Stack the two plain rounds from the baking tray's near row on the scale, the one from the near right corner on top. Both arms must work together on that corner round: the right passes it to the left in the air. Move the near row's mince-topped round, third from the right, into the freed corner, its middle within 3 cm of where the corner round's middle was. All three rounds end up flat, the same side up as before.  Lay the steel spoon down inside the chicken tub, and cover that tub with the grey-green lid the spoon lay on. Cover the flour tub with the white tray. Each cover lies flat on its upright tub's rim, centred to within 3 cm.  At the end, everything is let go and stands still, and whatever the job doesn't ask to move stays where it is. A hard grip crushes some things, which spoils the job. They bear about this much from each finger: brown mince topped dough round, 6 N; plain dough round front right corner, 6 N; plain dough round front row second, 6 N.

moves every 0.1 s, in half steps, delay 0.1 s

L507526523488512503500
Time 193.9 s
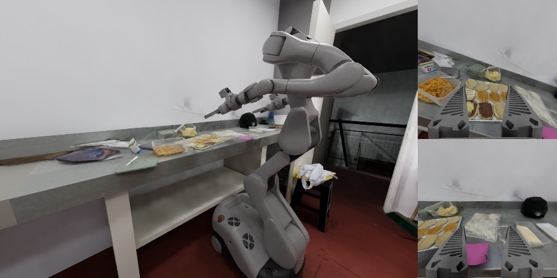C513 R607515586442536573578499562119e691475445 L502515505441534573566469568118e616477385

L515552548478522505500
L520568567471532507500e367592483
L523578577465536508500e336602499
L522580584464540510484
L520580587466540511484
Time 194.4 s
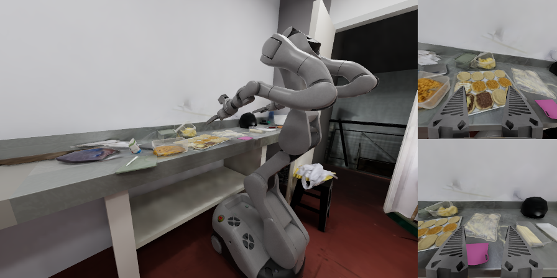C513 R607515586442536573578499562119e691475445 L509534520459552575584488554109e587495387

L514584588468540508494
L508586589469540506500
L504588591475540503500
L500588590479540501500
L497576577483534499500
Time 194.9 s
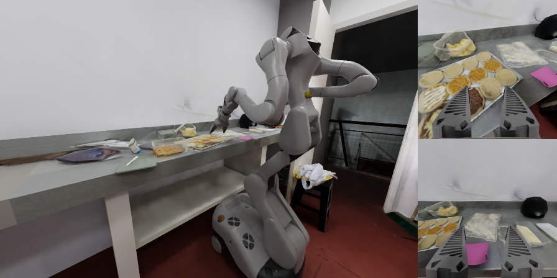C513 R607515586442536573578499562119e691475445 L515556540483569570597499525101e551507402

L491562565487528500500
L490530541494514501500
L487504516
L499496504e489494501
Le490494500
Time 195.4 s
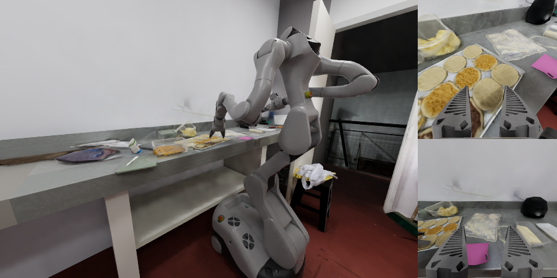C513 R607515586442536573578499562119e691475445 L515566550494574567600500509101e533505414

hold
hold
hold
hold
L499512502
L500522503
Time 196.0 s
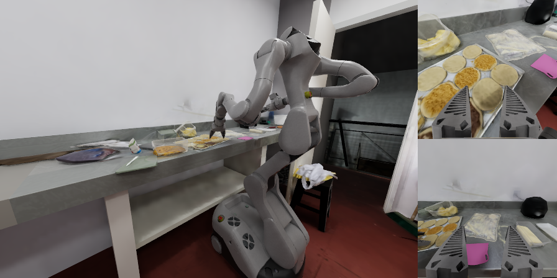C513 R607515586442536573578499562119e691475445 L515567551494574567600500509101e532504414

L500524500
L497524497
L497524497
L498524496
L499514492499500502493
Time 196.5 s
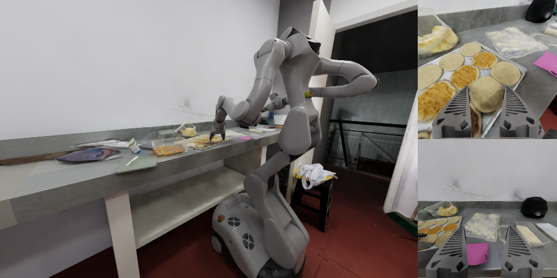C513 R607515586442536573578499562119e691475445 L516572551494574567600499509101e533505413

L499506489499500502493
L499502492
L498502496e492492494
L498502496500500500493e491494495
L498500496500500500493
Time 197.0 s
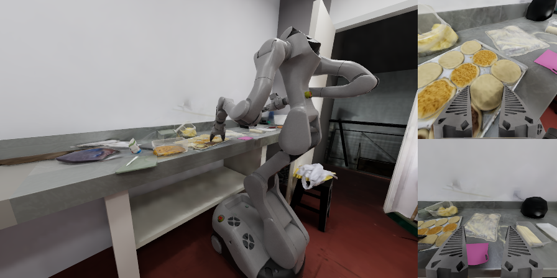C513 R607515586442536573578499562119e691475445 L516573550494574567600500509092e533504412

L500500497
hold
hold
hold
hold
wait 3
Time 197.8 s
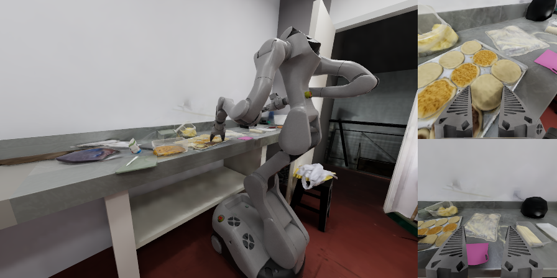C513 R607515586442536573578499562119e691475445 L516573550494574567600500509090e532504412

L500494500
L500486500500500503500
L500476503503502505500
L500468503506504505500
L497466503506504505500
L499464504505504507500
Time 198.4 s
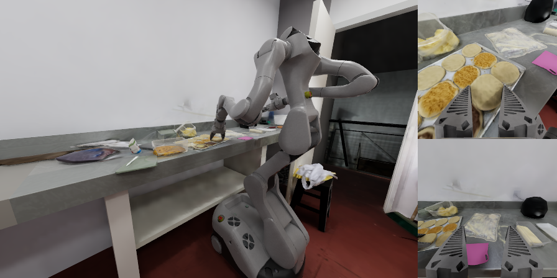C513 R607515586442536573578499562119e691475445 L516569550493573568600502508090e532503410

L501476506505502504500
L499490502
L499496502
L499494504
L498494506
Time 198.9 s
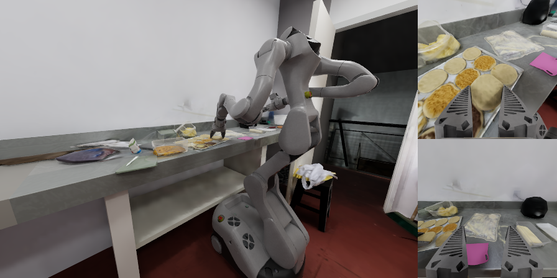C513 R607515586442536573578499562119e691475445 L516566550493571570600504507090e532502409

L498494506
L499496504
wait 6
L469488491500492500500
L438476481501482498500
L413468471501474496500
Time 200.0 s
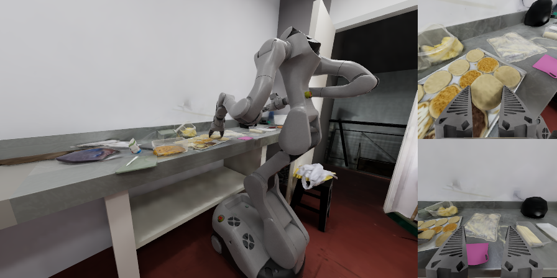C513 R607515586442536573578499562119e691475445 L510563549489570570599505511090e532502409

L404466466502470494500
L394466466501468496500
L393466468501468496500
Re512500507 L391472469501468496500
Re513500506 L388480467501468496500
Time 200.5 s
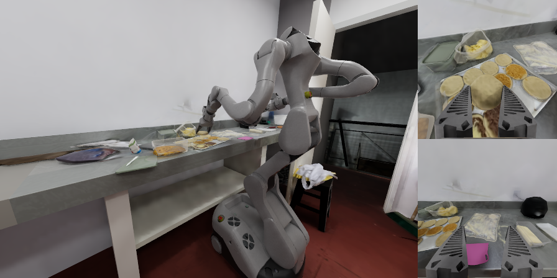C513 R607515586442536573578499562119e691475445 L482553541472570566593502537089e535505411

L387490468501470496500e482500526
L385494467499470494500e467488519
L381500463498470496500
L375500461496470499500
R474518500498486496500 L379502465497472497500
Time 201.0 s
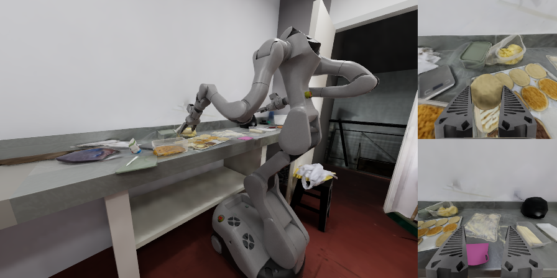C513 R607515586442536573578499562119e693479449 L449551531455571555578500563089e529504419

R448536501496472492500 L379500465498472496500
R419544505494460488500 L378500464498470499500
R407546507496456486500 L377500465498470499500
R404544510497454488500 L379498469500470497500
R406544512497452488500 L375496467498470499500
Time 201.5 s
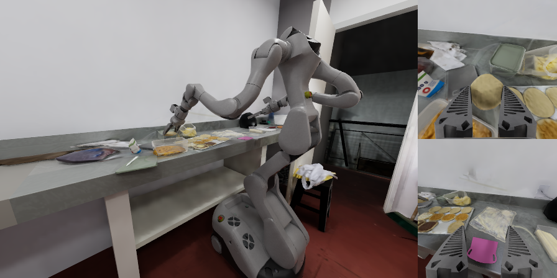C513 R592527586428546552558497582119e695495469 L421552523445572542561500579089e521501428

R408546513497452488500 L387510471498474499500e449460531
R411544515498454486500 L399522473501478498500e452456521
R409546511497454485484 L419540473500486500500
R409546514497454485484 L438554481500492500500
R407548510498458483493 L457558483498494499500
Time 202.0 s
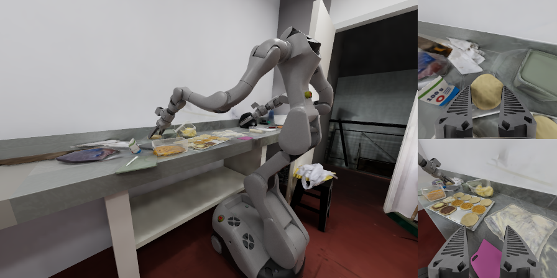C513 R566544586421559512515499599101e690508514 L396560516439573531546500589089e511492436

R404548505501462483500 L464554484
R404544492502472481500 L481542492
R406540489505484481500 L492530491
R407536472505492481500 L498516496
R409536463505498481500 L501508496
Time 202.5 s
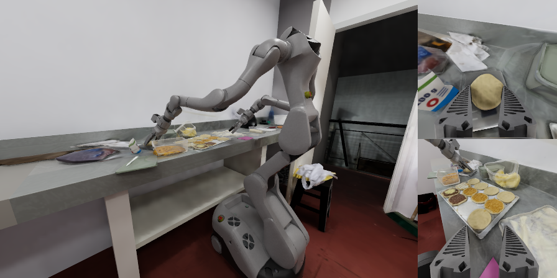C513 R545559578431572494492501600101e674508539 L391568515439573530544500590089e508490438

R419528463504500485500 L500504497500498500517
R430520469504502488500 L500504497500498500517
R459508487505502494500 L501504496500500500510
R482494501 L499504494
R497496507 L501502496
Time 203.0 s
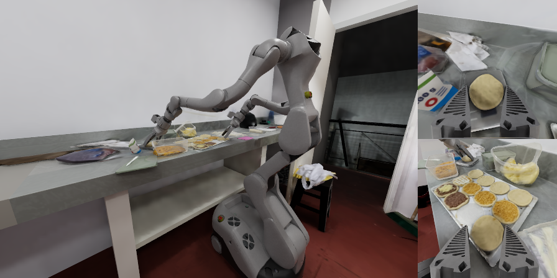C513 R530566569439579495492500600101e655511540 L391569515439573530544500590104e509490438

R499500504
R499500504
R499500504
R499498504
hold
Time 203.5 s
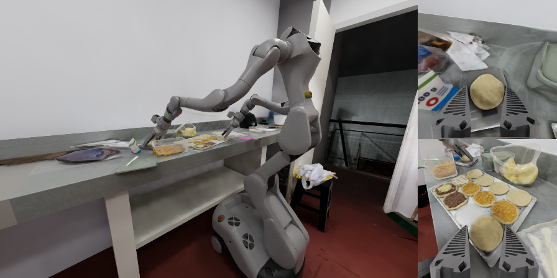C513 R530566569439579496492499600101e654511541 L391569514438573530544500590104e509490438

hold
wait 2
R497510500500498500500 L504468498
R494520501500494500500 L510436498
R496524502 L545428511502510501500
R500522503 L579436523503518503500
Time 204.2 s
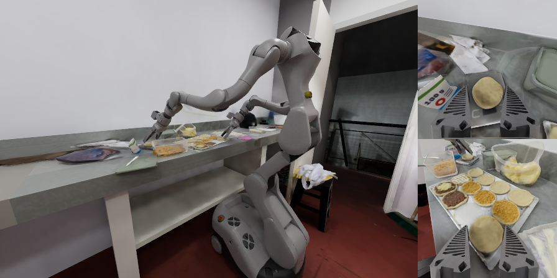C513 R529569570439579495490499600101e654510541 L393560514438573531545500590104e510491436

R503516500 L605454525502524504500
R507512498 L619464531502526504500
R508512496 L624472530502528504500
R510514498 L627472530502532504500e535510428
R508510496 L628476529503536503500e524490416
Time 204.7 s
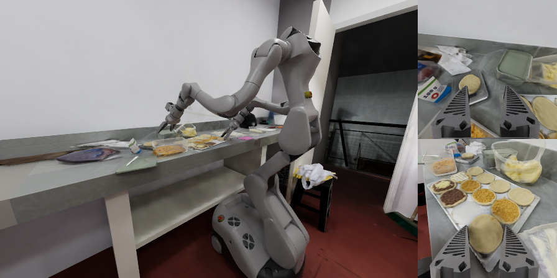C513 R529571570439579495490498599101e655510541 L423546524445568548565499576104e520497421

R507508498 L621480518502536504500
R504504498 L621482518502540504500
R503504500 L627484520500546503500
R503504500497500500491 L624488518500548503500e489424414
R503504500497500500491 L624492515502550501500e484414421
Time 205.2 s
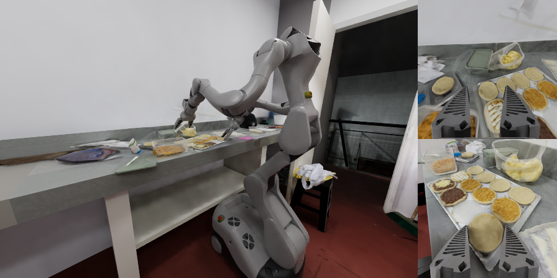C513 R529572570439579495489499599100e655511541 L452541530463566565586499550104e522491404

R504502498498500499495 L621496510499550502500
L622498511499552502500
L620494514500552503500
L620494514502550501500
L620494514502550501500
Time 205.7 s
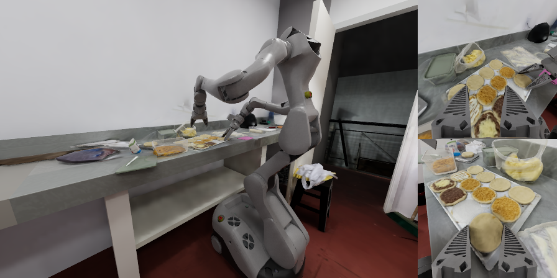C513 R530572570439579494490499599094e655511541 L484538534495565576600499507104e518473392

L622494514502552501500
L605494513500546503500
L585494512500538503500
L542492508502520501500
L506494505502506501500
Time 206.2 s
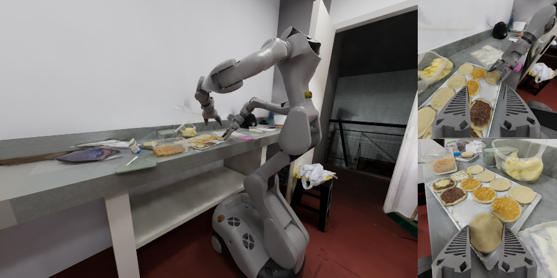C513 R530572570439579494490499599094e655511541 L512537537525564573595499468104e513465394

L496500502
hold
hold
hold
hold
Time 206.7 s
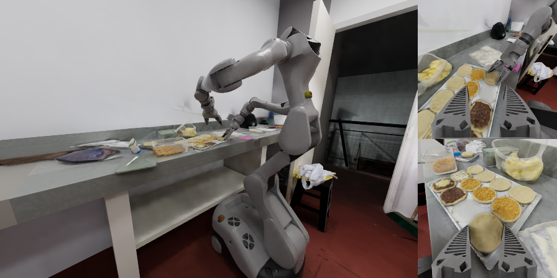C513 R530572570439579494490499599094e655511541 L512537537525564573595500468104e512464394

R500500500502500501504
hold
hold
hold
hold
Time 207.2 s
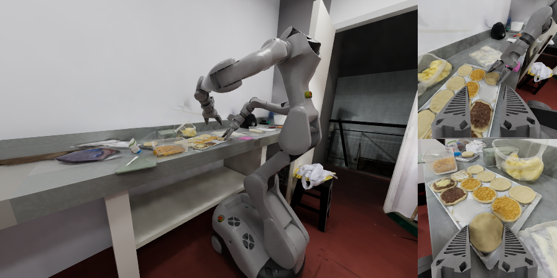C513 R530572570439579494489499599096e656511541 L512537537525564573595500468104e512464394

hold
R499500502500502500496
hold
hold
hold
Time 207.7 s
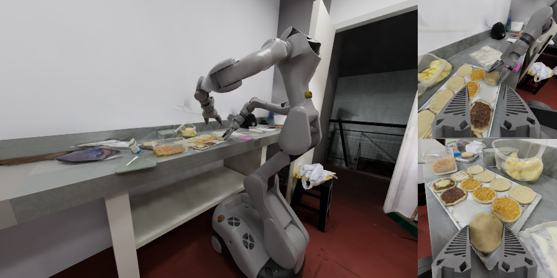C513 R530572570439579494490499599094e656511540 L512537537525564573595500468104e512464394

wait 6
R499488502
R499478502
R499470502
R496464502
R496464502
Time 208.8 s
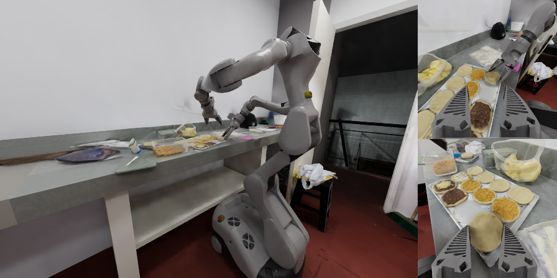C513 R530568570439579495491499600094e655510541 L512537537525564573595500468104e512464394

R494464501
R496476499
R497486497
R498492496
R500500500500500500500
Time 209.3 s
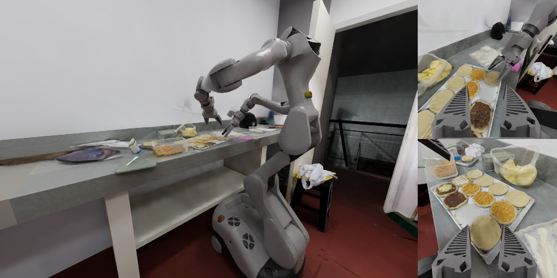C513 R530565571439579496491499600093e654510542 L512537537525564573595500468104e512464394

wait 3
R498516496499500502505
R496532492499498502505
R498524490
R499510492
R499504494
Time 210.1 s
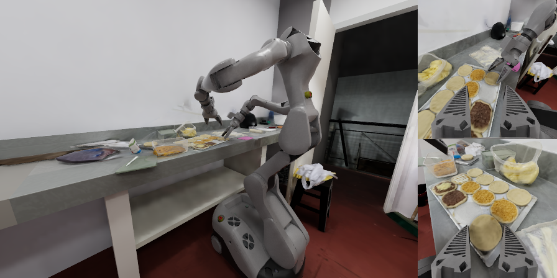C513 R530568570439579495491499600096e655510541 L512537537525564573595500468104e512464394

R499504494
R499502494
R499502494
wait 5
R500506500
R500510500
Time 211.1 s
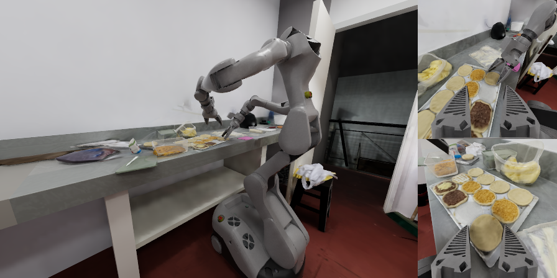C513 R530569570439579495490499600097e655510541 L512537537525564573595500468104e512464394

R502514501
R502516501
R502512501
R502510501
R503508503
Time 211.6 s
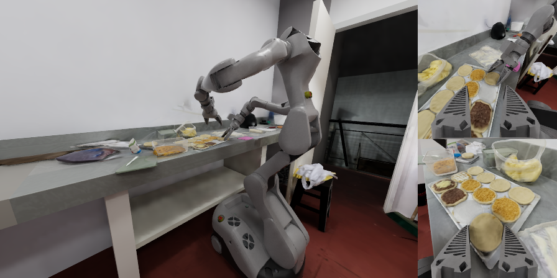C513 R530571570439579495490499600097e656511540 L512537537525564573595500468104e512464394

R504508501
R504506501
R503504503
R503504503498500499496
R503502503
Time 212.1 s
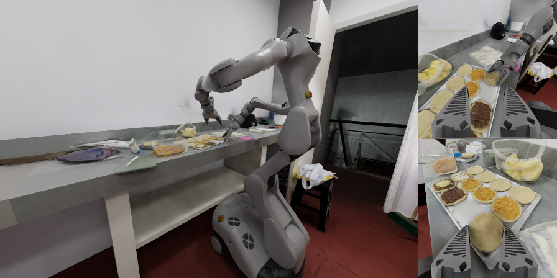C513 R530572570438579495490499599097e656511540 L512537537525564573595500468104e512464394

R503502503
R503502503
R503502503
R503502503
R503502503
R502502504
R503502503
R503502503
R503502503
R503502503
R503502503
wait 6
R498500499
R497500495
R493500492
R492500488
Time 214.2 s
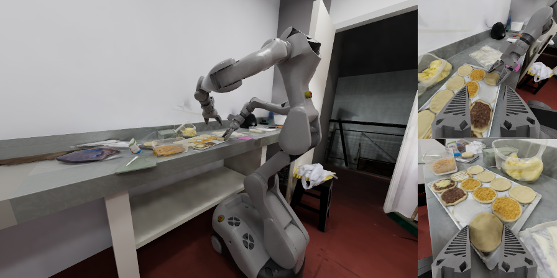C513 R530572569439579494490499600094e656511540 L512537537525564573595500468104e512464394

R495500491
R498500493
R498500496500500500504
R498500496
R498500496
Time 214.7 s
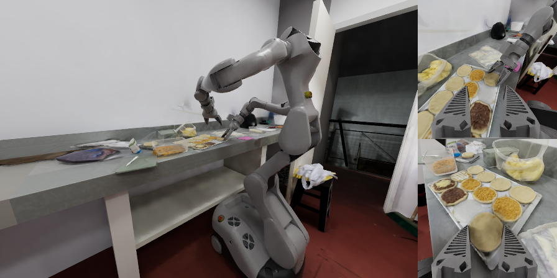C513 R529572568439579494490499600096e655511539 L512537537525564573595500468104e512464394

hold
hold
hold
R501500498
R504502498
R504502498
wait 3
R502500501
R502498501
hold
hold
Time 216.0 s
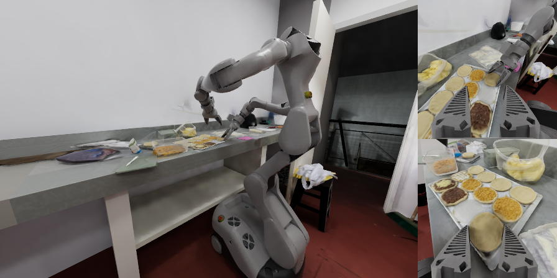C513 R529572568439579494490499600097e655511539 L512537537525564573595500468104e512464394

hold
hold
R500498503500500500496
hold
hold
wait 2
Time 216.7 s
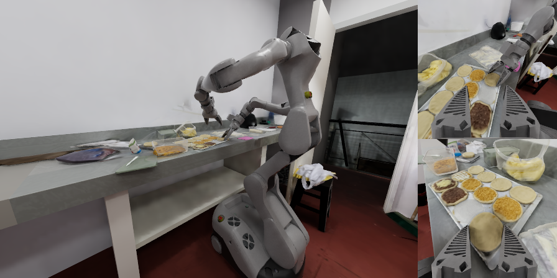C513 R529572568439579494490499600094e655511539 L512537537525564573595500468104e512464394

hold
hold
hold
hold
hold
R500500500500500500504
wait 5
R502500501
R504498501
R504498501
